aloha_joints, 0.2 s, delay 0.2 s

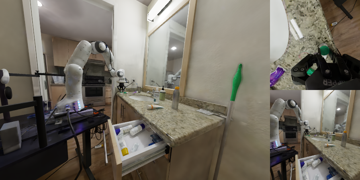R joints -6 24 10 -115 -5 138 -31, -34 606 41, 0 0 -100, -81 -58 0, 31. Camera 829 -219 232, -58 80 -13, 80 59 5
[-0.110, 0.411, 0.172, -2.004, -0.093, 2.410, -0.538, 0.36]

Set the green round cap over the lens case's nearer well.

[-0.113, 0.419, 0.174, -2.007, -0.094, 2.422, -0.538, 0.00]
